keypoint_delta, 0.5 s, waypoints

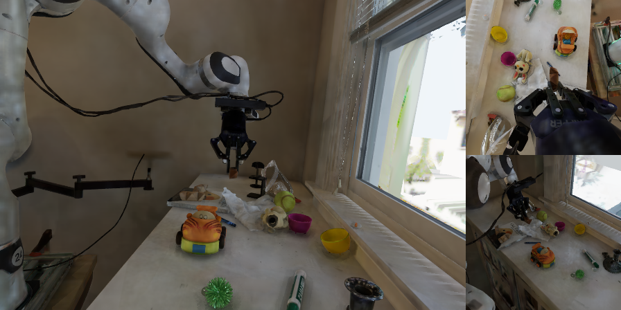R 11 141 722, 5 91 -42, -100 2 -8, 20. Camera 266, 1 14 99, 100 -8 0

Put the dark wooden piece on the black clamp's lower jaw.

R475497617533499536583498515
